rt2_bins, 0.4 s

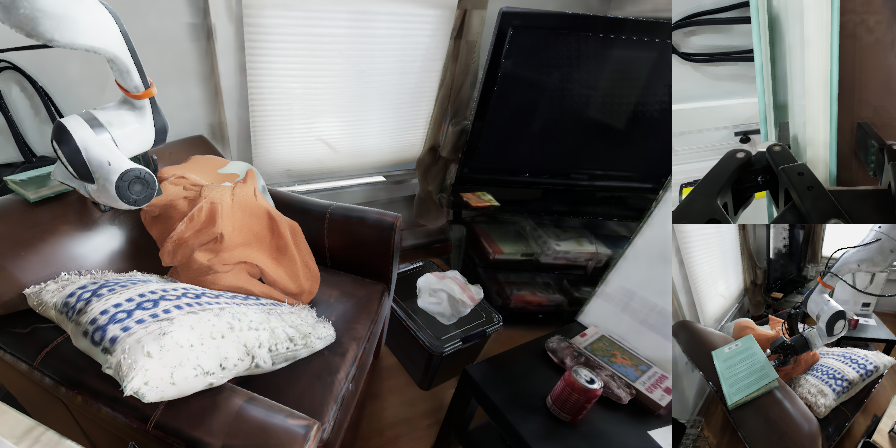R 501 427 527, 29 92 -27, -7 -26 -96, 51. Camera 35 -389 861, 81 29 -50, 37 -93 5

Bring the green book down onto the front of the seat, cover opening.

0 129 136 128 134 125 121 106
